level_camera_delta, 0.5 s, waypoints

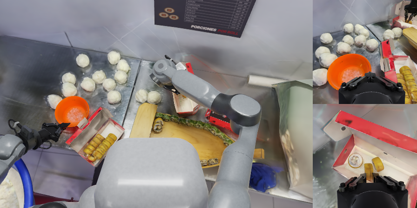R 101 1195 641, 24 94 23, 63 3 -77, 16. L -391 1107 431, 46 64 61, 80 0 -60, 0. Camera 1253, -1 90 43, 100 1 0

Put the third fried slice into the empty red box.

R501510501500500500511 L500500500
